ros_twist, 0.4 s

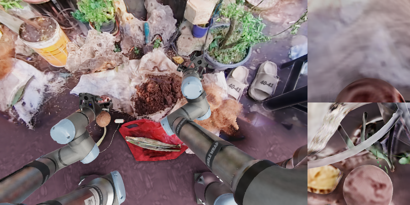R 642 -237 88, 67 -24 -71, -44 -89 -11, 82. L 470 257 56, 60 -13 -79, -21 -98 0, 68. Camera 273 -17 735, 25 -1 -97, -2 -100 0

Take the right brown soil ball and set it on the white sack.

right_twist: {linear: {x: 0.059, y: -0.022, z: -0.060}, angular: {x: 0.08, y: -0.02, z: -0.08}}
right_gripper: {position: 0.081}
left_twist: {linear: {x: -0.001, y: -0.001, z: 0.004}, angular: {x: 0.00, y: 0.00, z: 0.00}}
left_gripper: {position: 0.084}
